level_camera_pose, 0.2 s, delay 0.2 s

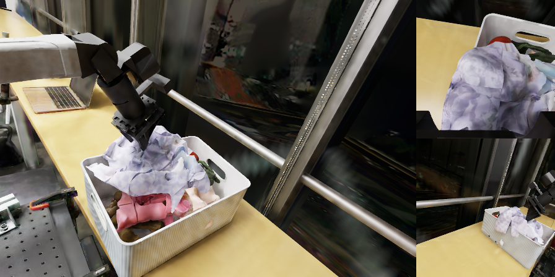R -115 333 493, 34 81 47, 81 -1 -58, 46. Camera 560, 11 49 87, 97 -22 0
R471583373534581547581499442046

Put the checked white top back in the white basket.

R471582373533581548582500442046
